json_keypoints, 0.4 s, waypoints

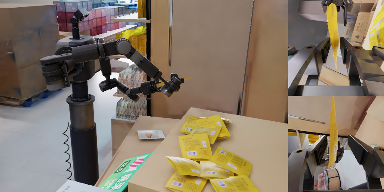R 610 19 426, -4 94 -33, 25 -31 -92, 46. L 553 105 390, 81 -45 37, 25 -30 -92, 22. Camera 615 -1772 988, -10 93 -34, 99 11 0
{"right": {"points": [614.2, -94.3, 465.1, 601.3, 29.3, 456.4, 617.9, 8.9, 395.4]}, "left": {"points": [455.9, 159.2, 345.7, 558.6, 98.8, 370.8, 548.1, 111.2, 409.1]}}

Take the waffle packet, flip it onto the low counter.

{"right": {"points": [614.1, -93.8, 465.5, 598.8, 32.8, 466.2, 620.4, 6.6, 387.2]}, "left": {"points": [455.9, 159.2, 345.7, 558.1, 99.4, 372.6, 548.6, 110.6, 407.3]}}
